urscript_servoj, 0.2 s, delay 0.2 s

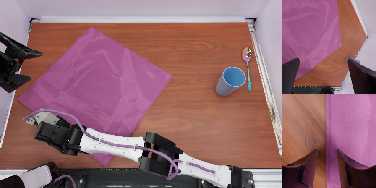R joints 77 154 137 -35 14 16, 169 307 26, 36 54 -76, 82 -57 -2, 37. L joints 21 77 91 -65 26 -37, 316 328 313, 67 -20 -71, 50 -58 64, 87. Camera 1 2 851, 38 0 -92, 0 -100 0
servoj([1.3457, 2.6802, 2.3912, -0.6052, 0.2491, 0.2857]) # right
rq_move(148) # right
servoj([0.3672, 1.3470, 1.5816, -1.1390, 0.4591, -0.6380]) # left
rq_move(1) # left

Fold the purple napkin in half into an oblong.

servoj([1.3468, 2.6692, 2.3677, -0.6699, 0.2442, 0.2921]) # right
rq_move(150) # right
